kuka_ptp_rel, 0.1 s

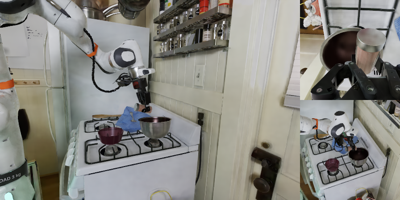R joints -3 -5 1 -128 -13 135 21, 562 -49 171, 20 -16 -97, 28 95 -10, 42. Camera 76 -655 358, 63 75 -18, 77 -64 3

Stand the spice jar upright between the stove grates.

PTP_REL {A1 0.58, A2 1.65, A3 0.48, A4 3.09, A5 1.98, A6 -6.73, A7 -0.63}
GRIP(1.3)
